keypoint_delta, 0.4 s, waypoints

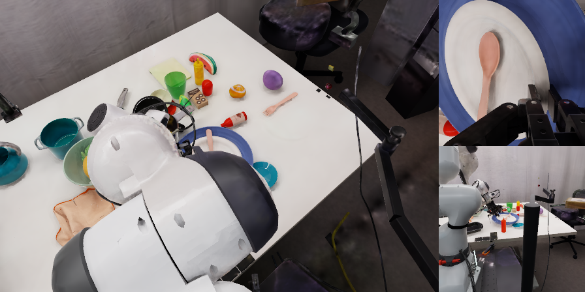R -104 813 476, 47 86 17, -82 50 -27, 13. Camera 857, -1 83 55, 100 1 0

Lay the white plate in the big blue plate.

R502511497479514492500499498
